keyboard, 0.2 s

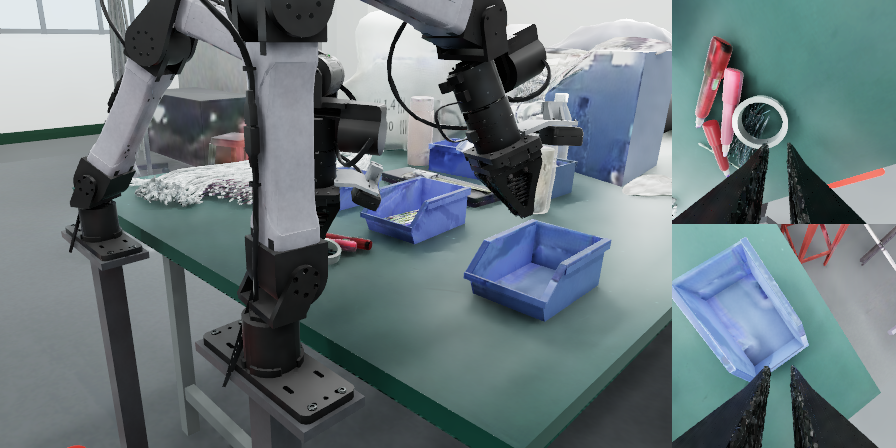R 243 210 668, 41 91 -5, 12 -11 -99, 21. L -27 295 806, 0 99 16, 2 16 -99, 20. Camera 357, 0 33 94, 100 0 0

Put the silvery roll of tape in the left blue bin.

L> f10 j1 x1
